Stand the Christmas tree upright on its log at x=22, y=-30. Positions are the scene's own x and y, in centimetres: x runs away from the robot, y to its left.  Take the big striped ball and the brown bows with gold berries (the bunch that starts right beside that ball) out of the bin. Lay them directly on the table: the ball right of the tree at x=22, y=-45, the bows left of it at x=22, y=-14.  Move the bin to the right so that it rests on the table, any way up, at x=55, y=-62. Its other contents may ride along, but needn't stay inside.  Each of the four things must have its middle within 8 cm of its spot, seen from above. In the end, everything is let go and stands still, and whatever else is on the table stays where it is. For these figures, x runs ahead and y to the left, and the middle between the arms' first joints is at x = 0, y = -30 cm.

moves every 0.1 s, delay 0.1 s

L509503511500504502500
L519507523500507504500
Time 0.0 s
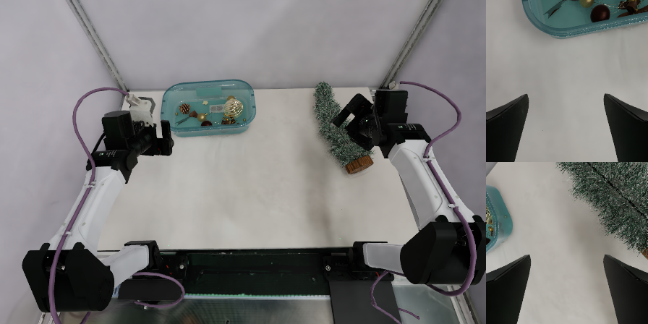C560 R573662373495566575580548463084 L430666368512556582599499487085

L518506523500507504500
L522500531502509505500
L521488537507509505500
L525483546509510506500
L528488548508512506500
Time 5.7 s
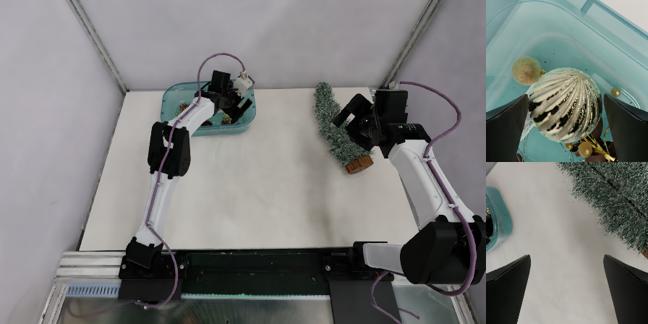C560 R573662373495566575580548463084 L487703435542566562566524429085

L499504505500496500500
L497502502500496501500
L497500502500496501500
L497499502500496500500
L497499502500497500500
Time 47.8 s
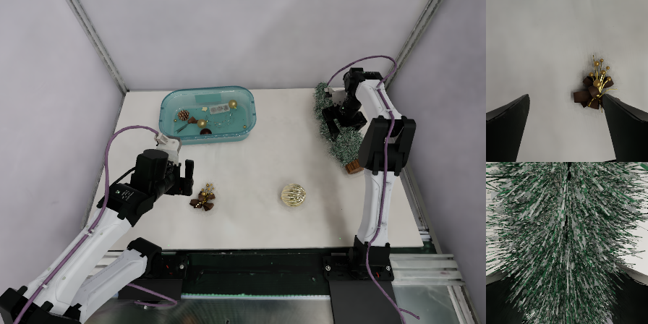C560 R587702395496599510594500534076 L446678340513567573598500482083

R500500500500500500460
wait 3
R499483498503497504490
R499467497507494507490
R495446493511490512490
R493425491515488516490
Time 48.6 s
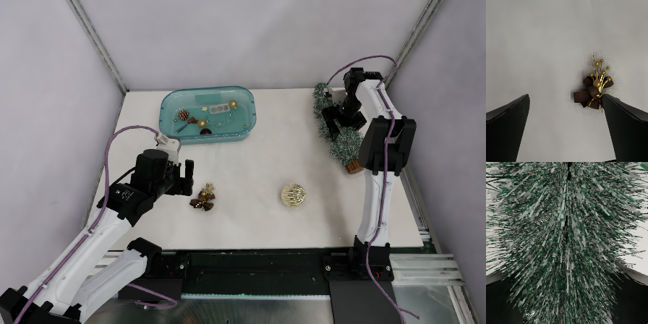C560 R586700395492599511593503537075 L446678340513567573598500482083

R486415485518486518490
R478416480518485519490
R464427474518483520490
R455439470516483521490
R448448467515483522490
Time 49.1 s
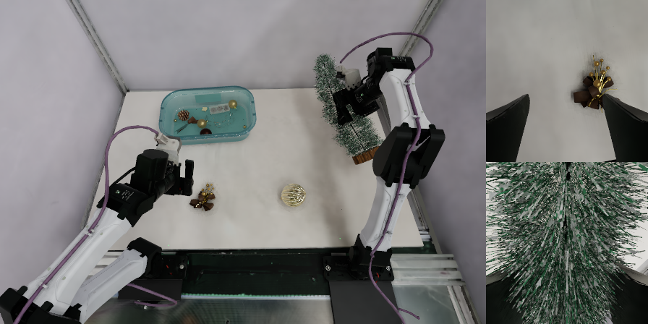C560 R582673389471592528585512551075 L446678340513567573598500482083

R445449472517483522490
R441449475519483522490
R437448475521482522490
R441453477521483521490
R445458478520485520490
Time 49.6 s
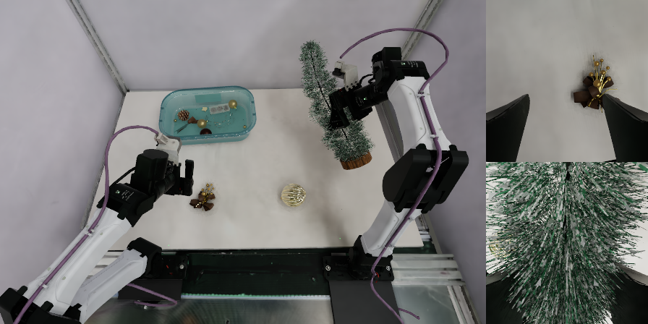C560 R564658377448578534572519566075 L446678340513567573598500482083

R453465483517487518490
R454470484516488518490
R452473483516488519490
R455476483515489518490
R453475480516488519490
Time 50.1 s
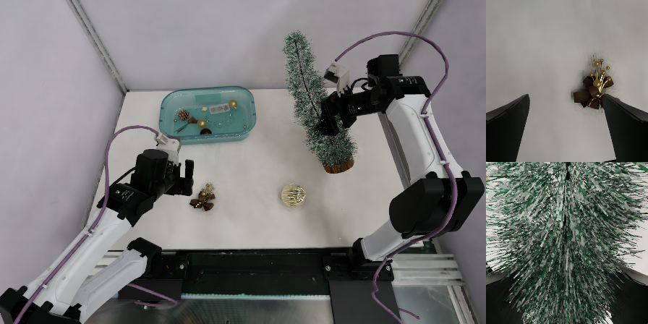C560 R550652368432564536560520577075 L446678340513567573598500482083

R452473481517488519490
R454476482516489519490
R452479480516488519490
R452481481516488519490
R454482481516488518490
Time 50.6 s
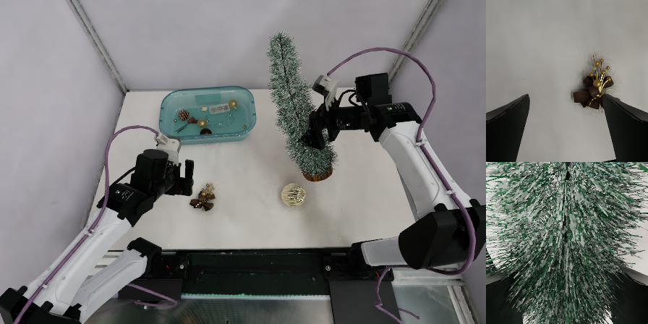C560 R536651359420549535549518585075 L446678340513567573598501482083

R453482480517488519490
R453481480518489519490
R454482479518489519490
R454480478518489519490
R458478481518490519490
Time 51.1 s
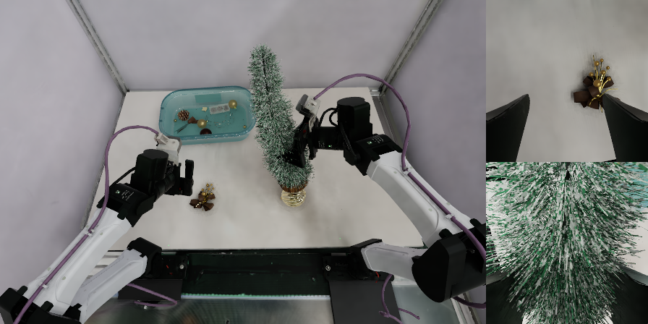C560 R521653349410532529536515592075 L446678340513567573598501482083

R463479484517491518490
R469478488516493516490
R475477492515495514490
R479477493514496513490
R483479494513497511490
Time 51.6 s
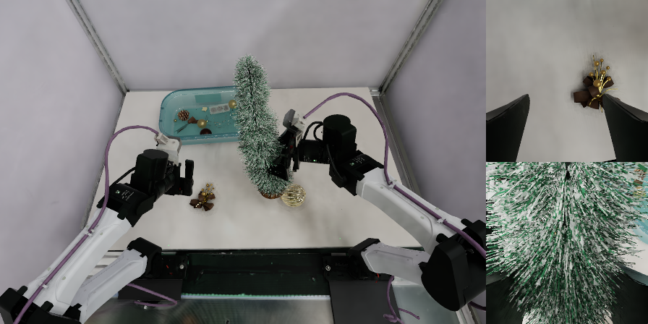C560 R509653343404518523525509596075 L446678340513567573598501482083

R486481494511498510490
R488483495510498509490
R489484495509498509490
R490485495509498508490
R490487495508498508490
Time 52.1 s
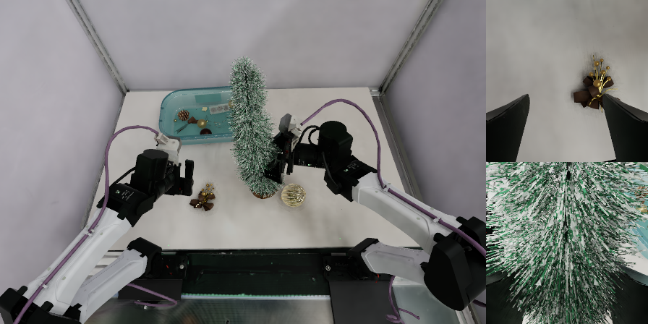C560 R506652341403512521522506597075 L446678340513567573598501482083

R491487496508498507490
R494488497507499506490
R496489499506500506490
R497490499505500505490
R497491499505500505490
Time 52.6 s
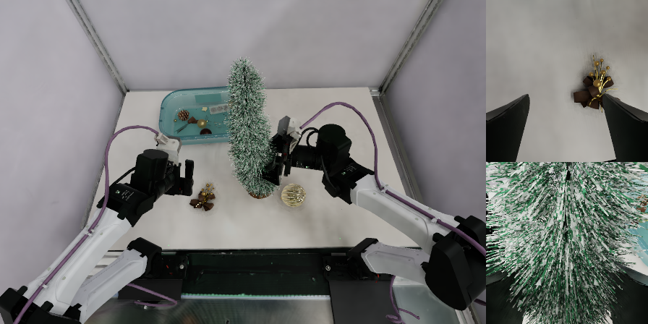C560 R504652340403510520521504598075 L446678340513567573598501482083

R497490499505499505490
R497490499505499504490
R498490500504499504490
R499491500504500503490
R499494500502500502490
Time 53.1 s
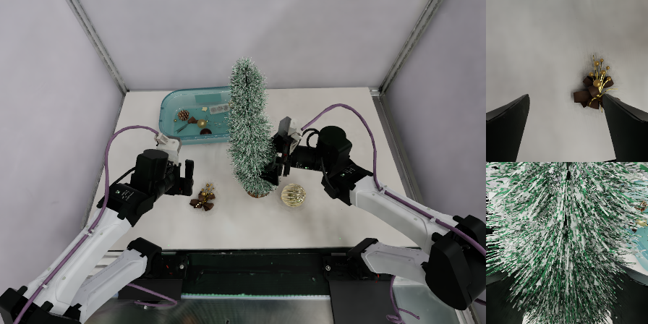C560 R503650340402506520521501598075 L446678340513567573598501482083

R500497500
hold
hold
hold
R500514497
R499529495
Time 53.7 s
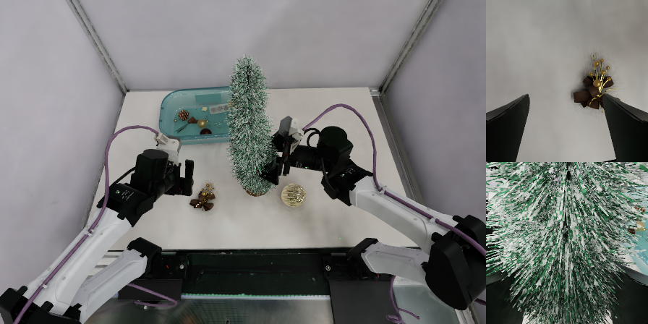C560 R503649340402504520520501598075 L446678340513567573598501482083

R499530495
R497534495
R496533498
R496536498
R497537498
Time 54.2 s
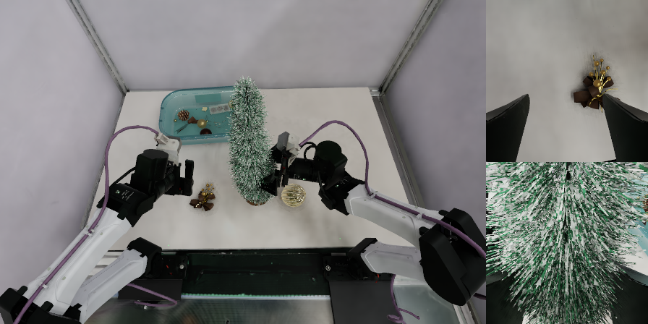C560 R503664336402506519519502598075 L446678340513567573598501482083

R497529501502501501490
R497519502504501502490
R497510503504501503490
R498509503504501502490
R499508503503501502490
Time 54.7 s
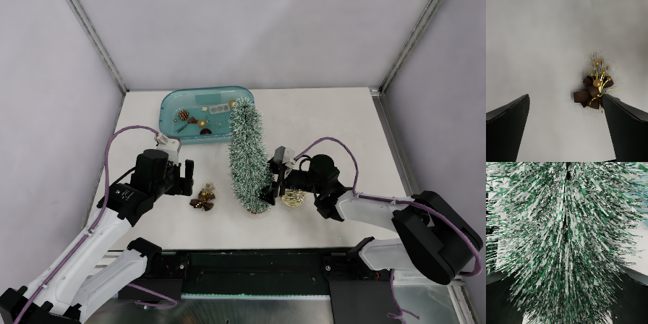C560 R502674335402506519520502598075 L446678340513567573598501482083

R499510503
R499512502
R499512502
R499511501
R500511501
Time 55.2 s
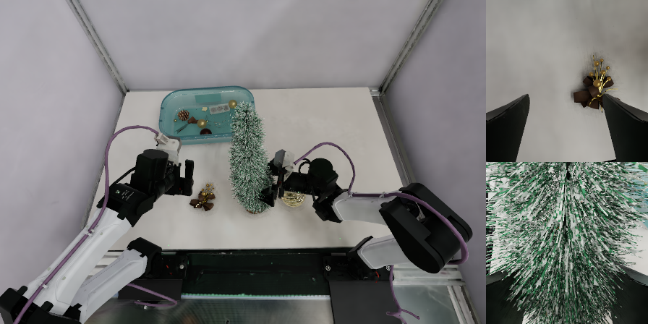C560 R502677335402505520520501598075 L446678340513567573598501482083

R500508501
R500506501
R500506501
R500506501
R500507501
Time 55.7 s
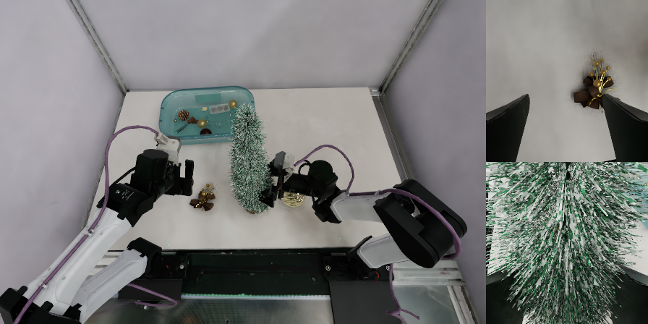C560 R502678335402503520520500598075 L446678340513567573598501482083

R500507501
R500506501
R501506501
R501506500
R501506500
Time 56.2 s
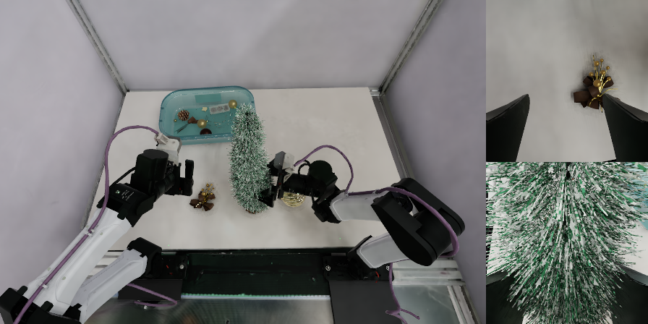C560 R502678335402503520520499598075 L446678340513567573598501482083

R501505500
R501505500
R501505500
R501505500
R501505500
R501505500
R501505500
R501505500
R501504500
R501504500
R501505500499500498514
R501504500499500498510
R501504500499500499510
hold
R498491500503499502500
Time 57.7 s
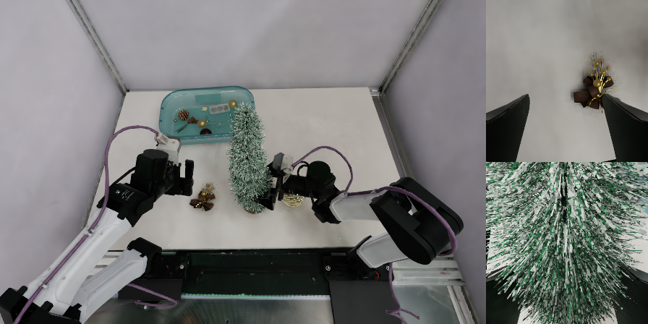C560 R503682335403508521521503598084 L446678340513567573598501482083

R498487501504499503500
R498487501504499503500
R498487501504499503500
R498487501504499503500
R512486498504499503500
R527485495503499503500
R525489493502498502500
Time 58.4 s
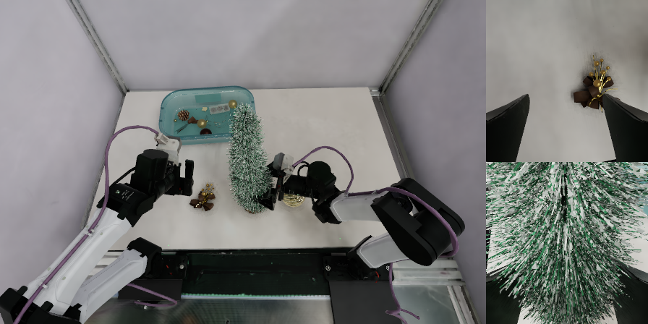C560 R505678335402505521522500598084 L446678340513567573598501482083

R533498489
R534507485496496497500
R532513484494497496500
R530507499494501495500
R524505510492503493500
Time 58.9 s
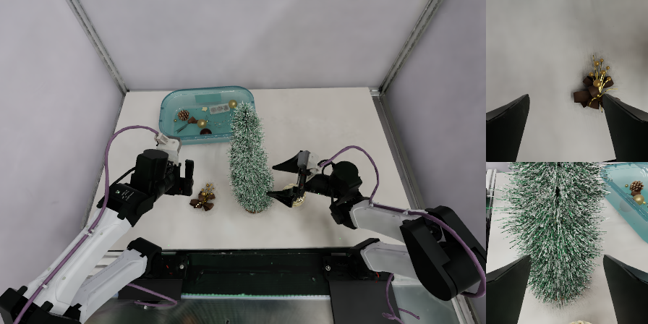C560 R518672335403500525525495597084 L446678340513567573598501482083

R519508512490503492500
R514502524491506492500
R507499529491507491500
R506499538490510490500
R506503531491509492500
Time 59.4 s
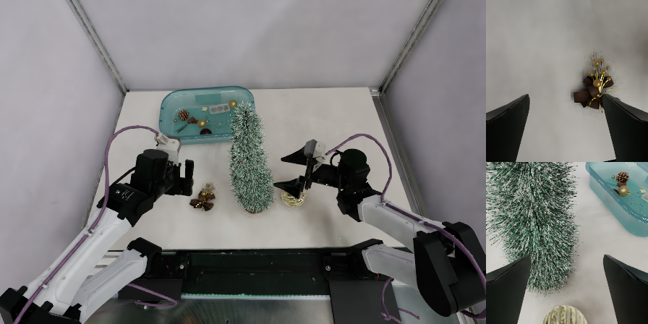C560 R522668344405508531531496595084 L446678340513567573598501482083

R506509534490511491500
R506512536489513490500
R506507546489515490500
R505505536492512492500
R504508536492515493500
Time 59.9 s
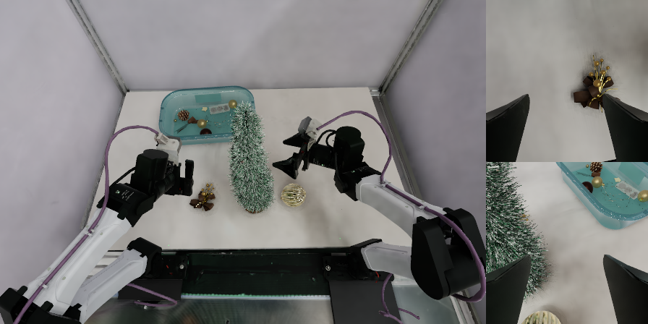C560 R523665359412518543544497590084 L446678340513567573598501482083

R502511537491518493500
R501510532492516494500
R498507535492519496500
R497507535492522497500
R494507542491526498500
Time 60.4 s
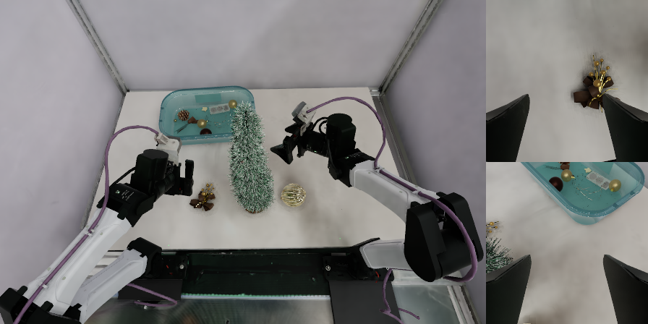C560 R523666370422525558559497580084 L446678340513567573598501482083

R494508546491529498500
R495509547491531498500
R496510547492532498500
R495512546492532498500
R494514544492532499500
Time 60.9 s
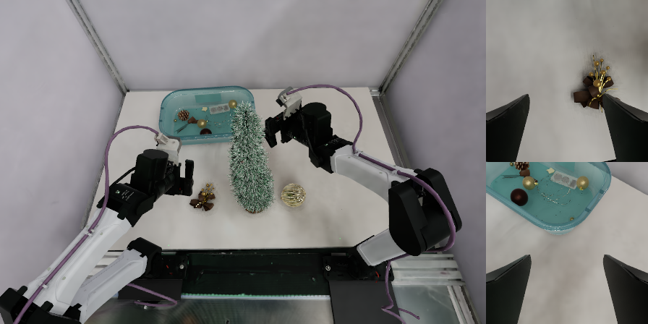C560 R517667386444531577580498560084 L446678340513567573598501482083

R495516540491532500500
R496517536491532501500
R497517530489531504500
R497518526488530506500
R497519523486530507500
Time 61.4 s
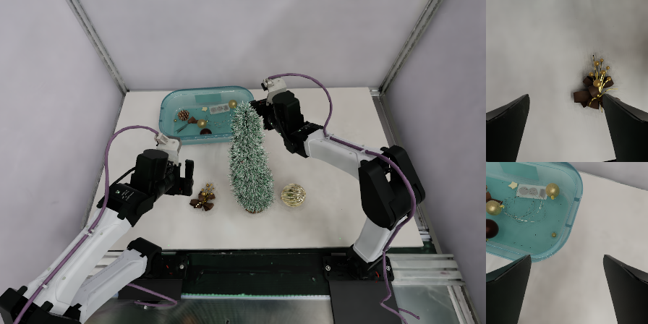C560 R512670399470537588595503532084 L446678340513567573598501482083

R496521520486529508500
R499521513488522505500
R500523508489520504500
R501523505489518503500
R499520507490518504500
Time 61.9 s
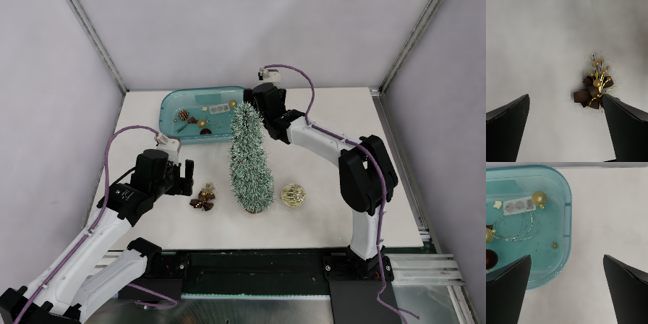C560 R509672406488545588599512507084 L446678340513567573598501482083

R498519506491515503500
R499519503492514502500
R500519502492513502500
R499519503493513502500
R498518503493512502500
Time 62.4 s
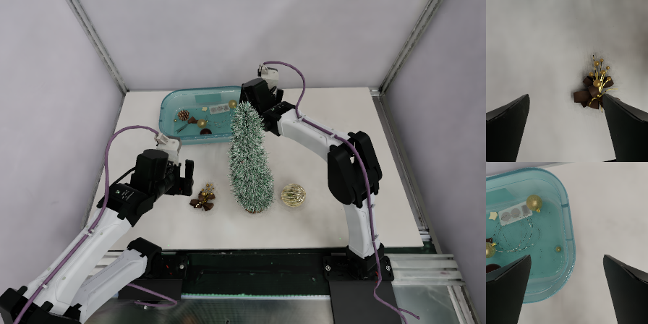C560 R507674409497550586598518493084 L446678340513567573598501482083

R500517501494510500500
R502516499495508499500
R504514497496506498500
R503512497497505498500
R502511499498504498500
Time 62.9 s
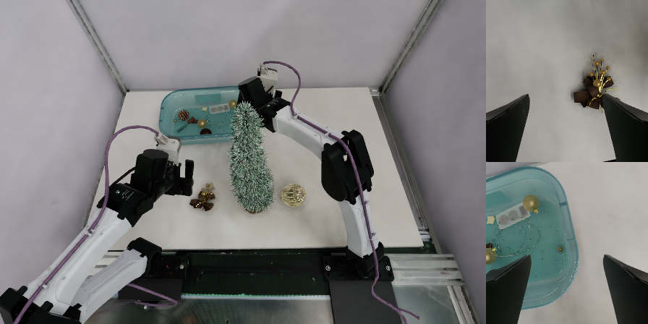C560 R506676409501553585597519487084 L446678340513567573598501482083

R501510499498504498500
R501510499498503499500
R501507499
R502503499
hold
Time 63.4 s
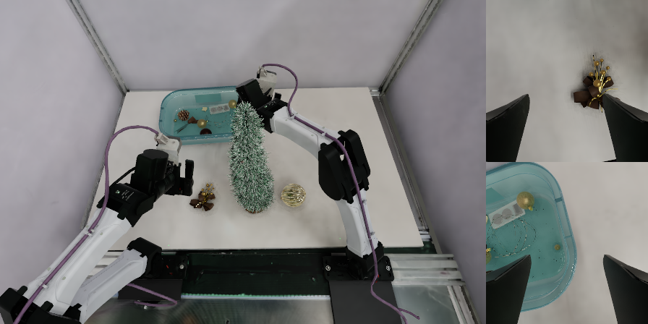C560 R506679409504555583597517484084 L446678340513567573598501482083

hold
hold
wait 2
R498511508501499500462
R496521514501499500462
R495523514501498500472
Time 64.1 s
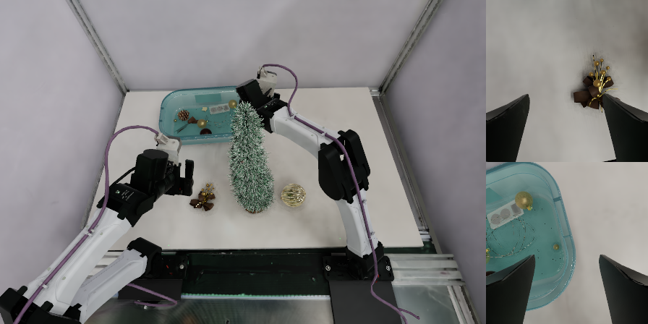C560 R506680409504555584597517484048 L446678340513567573598501482083

R494526514
R495521513
R495515513502498501500
R497512512502497501500
R498512510
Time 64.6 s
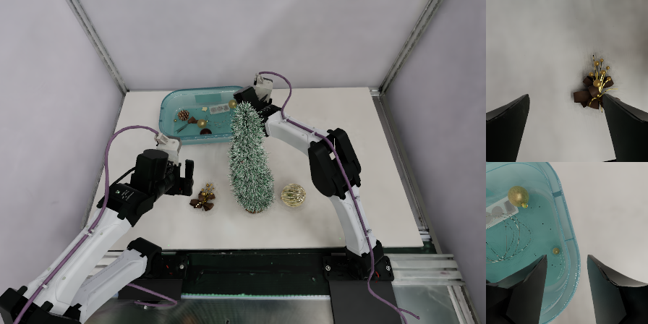C560 R504690412505556583597516483047 L446678340513567573598501482083

R499509510502498501500
R499508509501498501500
R499511508
R500513507
R500511508
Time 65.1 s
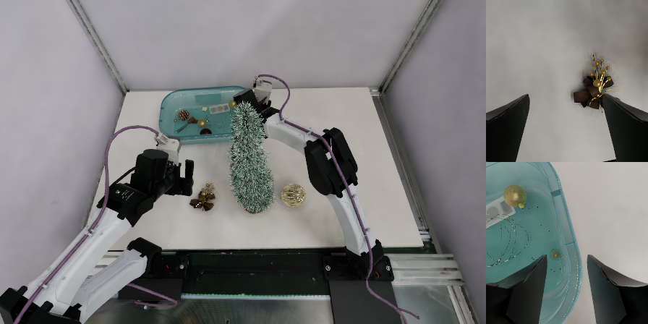C560 R504694413505556583597516483047 L446678340513567573598501482083

R500508508501497501500
R500505507502497501500
R500504505501497501500
R500505504501497501500
R500506502
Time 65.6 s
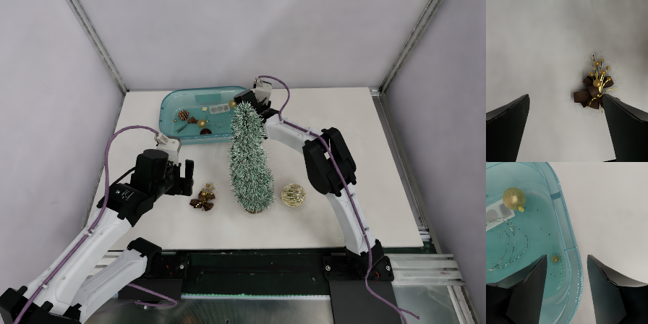C560 R504694415505554584597518483047 L446678340513567573598501482083

R501507501
R502508501499497499500
R502508500498498499500
R501506500
R500504499
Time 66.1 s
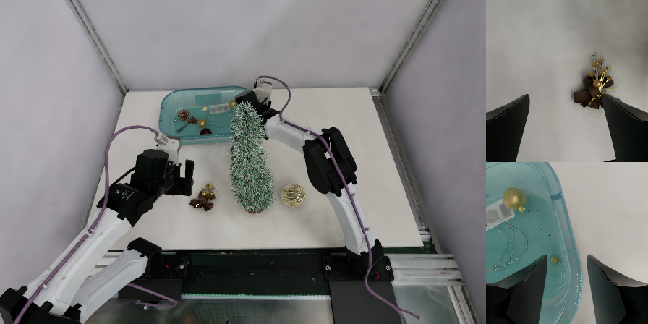C560 R504695416503554584597518485047 L446678340513567573598501482083

R499504499
R499502499
R500502499
hold
hold
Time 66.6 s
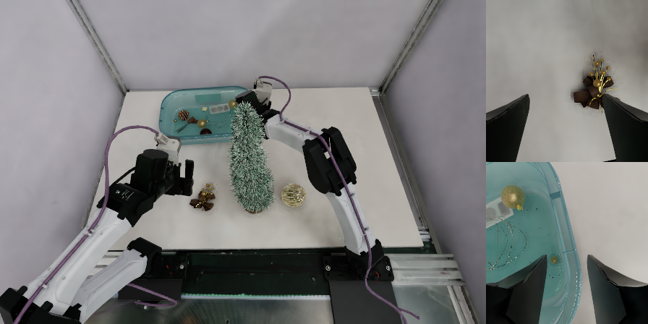C560 R504696416503555584597517486047 L446678340513567573598501482083

hold
R500500499500500500460
R500500499500500500460
R500500499500500500466
R499500499500500500492
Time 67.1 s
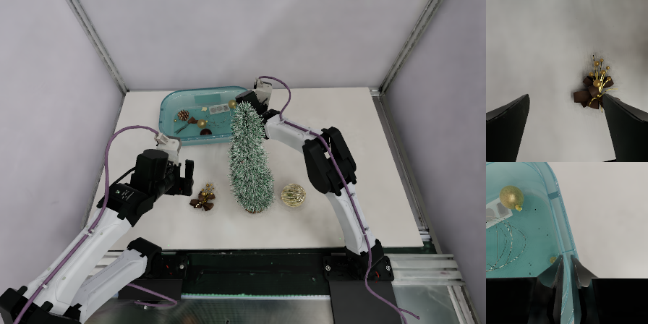C560 R504696416503555584598517486008 L446678340513567573598501482083

R499500499500500501493
R499500499500500501493
hold
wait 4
R506488496
R512476493
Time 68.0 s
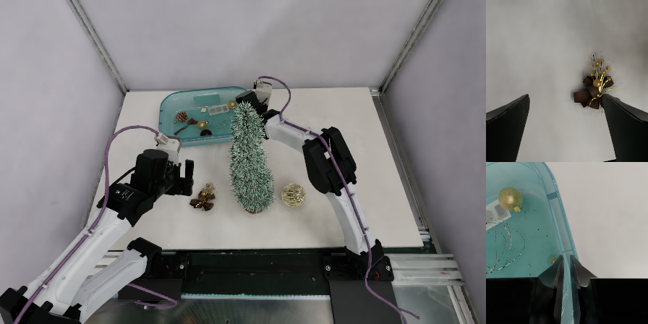C560 R504696416503554584598517486008 L446678340513567573598501482083

R511477492
R510478495
R507478499
R506477500
R506477500
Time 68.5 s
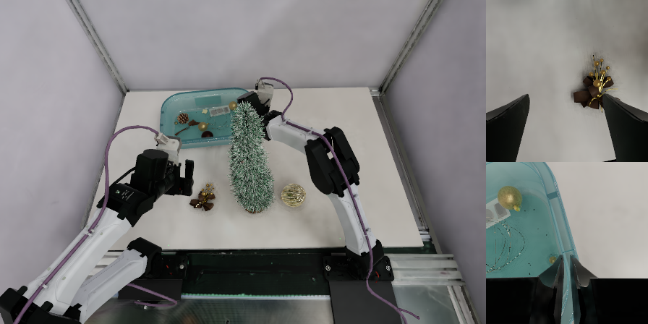C560 R506696414503555583598516486008 L446678340513567573598501482083

R506477500
R505478501
R502480502
R499482504504500501493
R496485505505500502493
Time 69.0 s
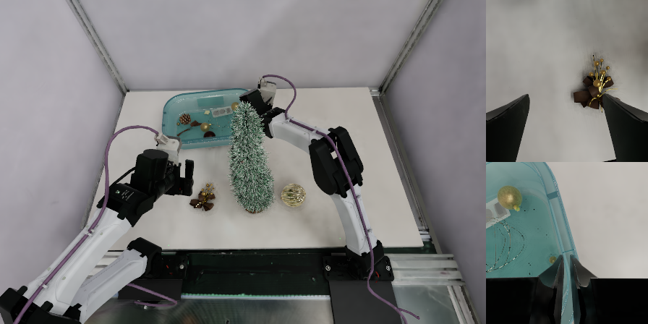C560 R508694412504558581598514485008 L446678340513567573598501482083

R495486506505500502493
R495487506505500503493
R495488506505501503493
R495488506504501503493
R495489506504501503493
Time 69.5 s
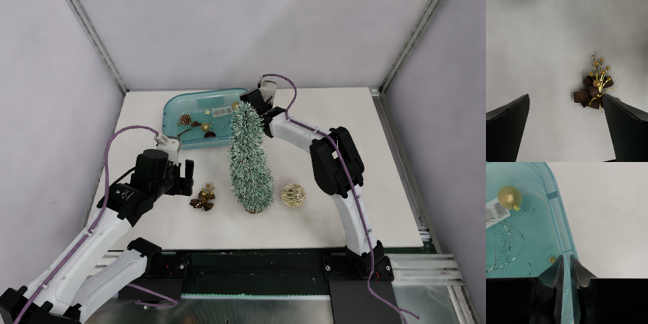C560 R509693412504558582598514486008 L446678340513567573598501482083

R495489506504501503493
R495489506504501503493
R496490506504501503493
R496490506503501503493
R496492505503500503493
R497495503
hold
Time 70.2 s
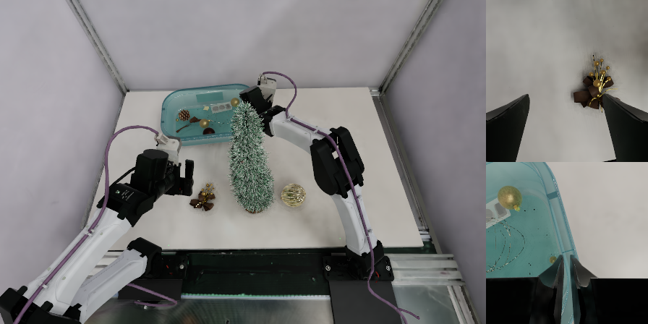C560 R507690414503554584598517486008 L446678340513567573598501482083

R500503498
R501504497
R501504497
R501504498
R501504498
R500504497
R500504497
R500504497
R501504498
R500504499
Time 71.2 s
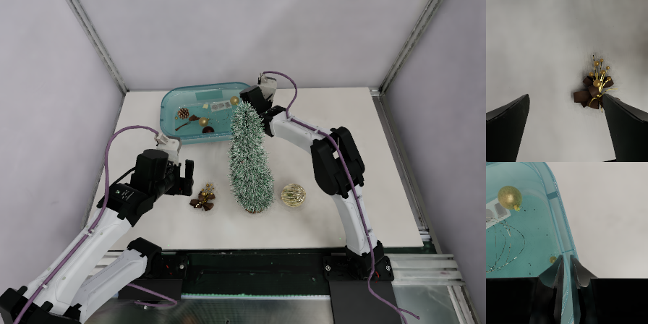C560 R508690414503554584597517486008 L446678340513567573598501482083

R500503499
R499502499
R499502499
hold
hold
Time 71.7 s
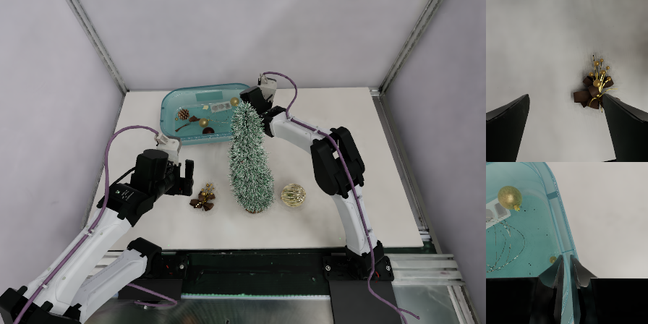C560 R508690414503555584598517486008 L446678340513567573598501482083

hold
R515501499500501499493
R530501498
R532501497
R541496501501502499493
R543492505502502500493
R545493502503501500493
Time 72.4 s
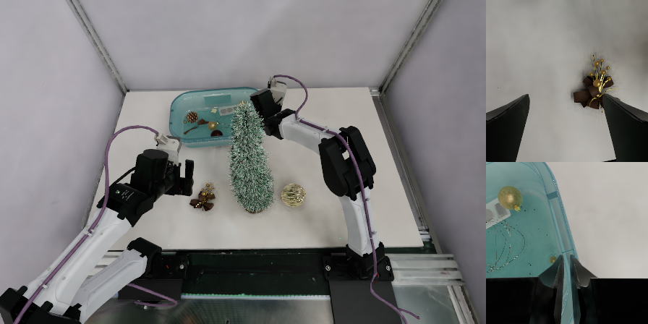C560 R519692411505557582597517482008 L446678340513567573598501482083

R534494502
R534496501502500498493
R533498502
R540501499
R534501499500499498493
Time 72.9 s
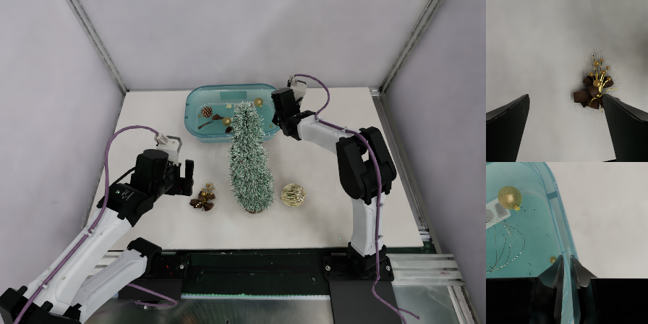C560 R534690410507556583596518480008 L446678340513567573598501482083

R537500501
R536499502
R540500499501499498493
R533501499500498497493
R535501500500499497493
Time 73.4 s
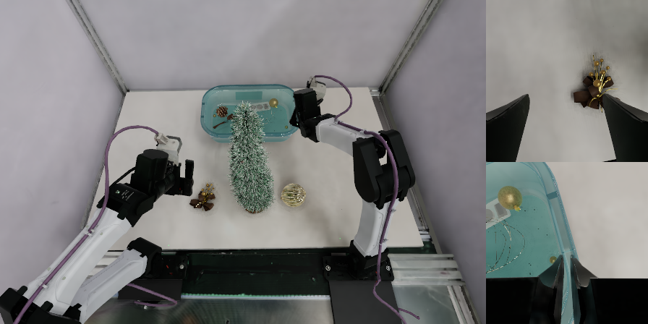C560 R550690409510556582595518476008 L446678340513567573598501482083

R536501501501498497493
R540504498500498498493
R533504499499498498493
R534503500
R534503500500497498493
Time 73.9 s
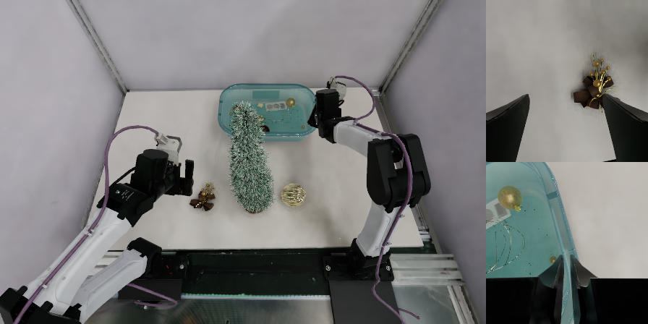C560 R565689409514555582594518472008 L446678340513567573598501482083

R539505497500497498493
R531506497499497498493
R534505498499498498493
R533505499499497498493
R538505497499496498493
